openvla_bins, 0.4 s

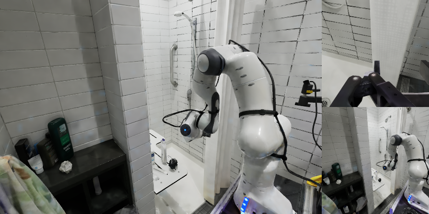R 320 199 1155, 53 20 82, 81 16 -56, 64. Camera 639, -4 -94 -34

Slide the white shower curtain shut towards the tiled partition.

172 78 130 149 97 109 186
